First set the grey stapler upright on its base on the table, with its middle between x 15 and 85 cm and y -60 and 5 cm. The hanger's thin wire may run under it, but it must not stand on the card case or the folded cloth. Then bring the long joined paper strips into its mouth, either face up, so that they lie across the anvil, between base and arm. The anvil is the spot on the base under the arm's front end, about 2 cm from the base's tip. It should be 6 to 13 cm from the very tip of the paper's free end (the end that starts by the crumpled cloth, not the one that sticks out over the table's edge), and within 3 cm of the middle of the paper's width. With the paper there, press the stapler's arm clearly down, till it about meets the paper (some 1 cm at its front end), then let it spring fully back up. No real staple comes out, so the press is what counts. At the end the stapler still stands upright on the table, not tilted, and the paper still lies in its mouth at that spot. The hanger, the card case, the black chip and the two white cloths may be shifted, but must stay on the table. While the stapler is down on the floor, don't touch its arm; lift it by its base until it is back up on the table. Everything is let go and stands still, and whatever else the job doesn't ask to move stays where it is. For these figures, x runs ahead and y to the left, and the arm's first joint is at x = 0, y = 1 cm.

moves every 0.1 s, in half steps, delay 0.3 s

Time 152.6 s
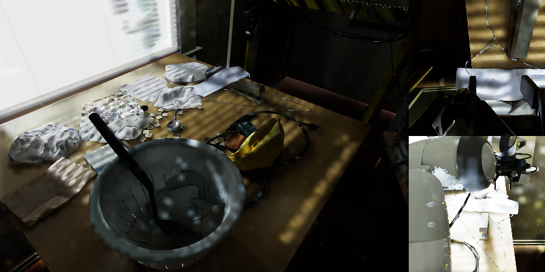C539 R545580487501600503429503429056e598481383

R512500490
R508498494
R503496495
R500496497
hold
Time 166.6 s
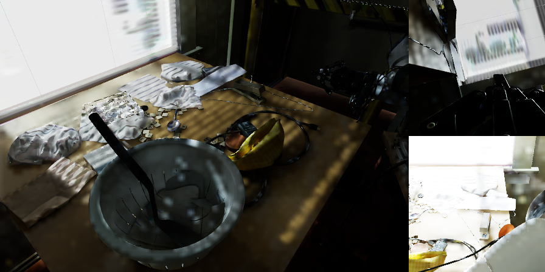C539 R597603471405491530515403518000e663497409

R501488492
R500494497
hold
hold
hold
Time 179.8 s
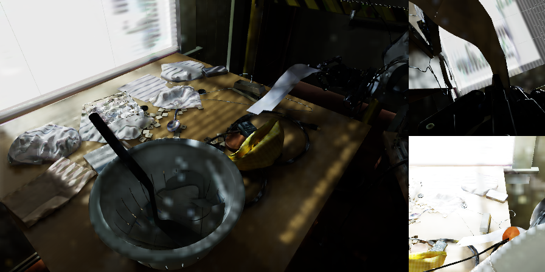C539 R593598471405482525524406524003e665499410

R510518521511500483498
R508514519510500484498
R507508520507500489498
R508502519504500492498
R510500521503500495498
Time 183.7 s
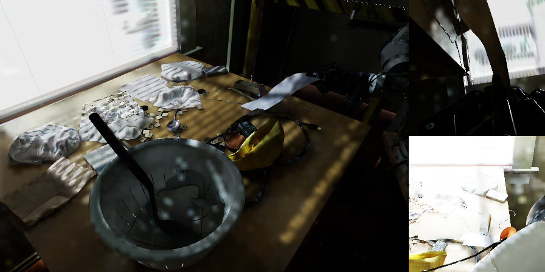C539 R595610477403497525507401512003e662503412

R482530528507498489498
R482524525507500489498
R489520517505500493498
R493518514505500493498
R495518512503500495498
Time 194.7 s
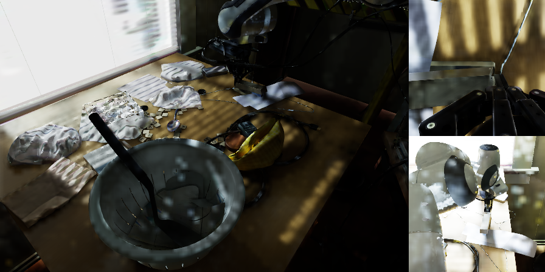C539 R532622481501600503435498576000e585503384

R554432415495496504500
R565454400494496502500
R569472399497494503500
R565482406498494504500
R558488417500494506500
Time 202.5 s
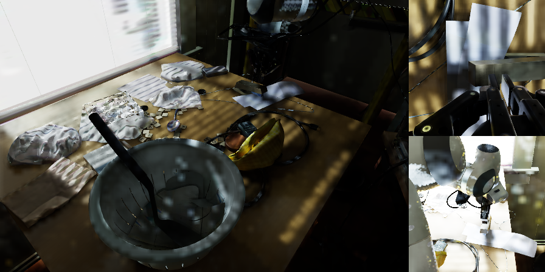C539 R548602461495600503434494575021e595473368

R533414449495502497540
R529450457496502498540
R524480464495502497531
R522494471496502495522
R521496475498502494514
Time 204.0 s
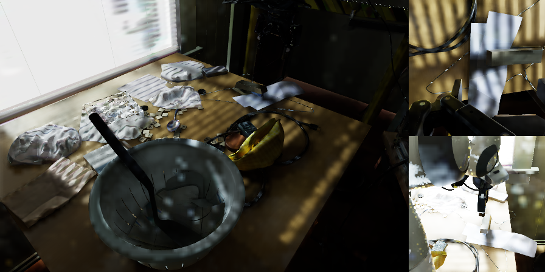C539 R553582453496600501435497576088e608461360

R500504503
R500504503
R500504503
R500504503
R500504503
R500504503
R498502504
R498502504
R498500504
R498500504
R497498503
R497498503
R497498503
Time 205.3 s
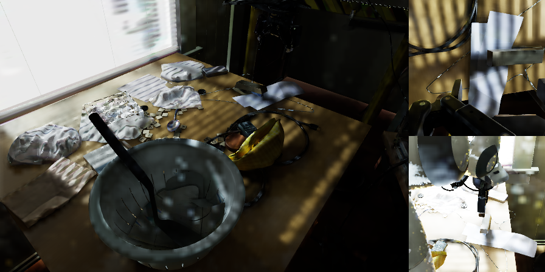C539 R554582453496600501435497576088e607461360

R497498503
R497500503
hold
hold
hold
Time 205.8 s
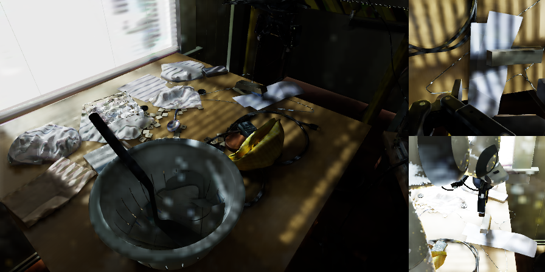C539 R553582453496600501435497576088e607461360

hold
hold
hold
hold
hold
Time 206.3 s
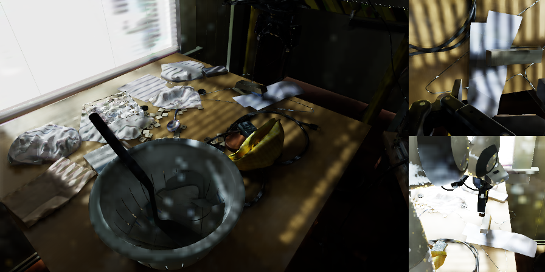C539 R553582453497600501435497576088e607461360

done
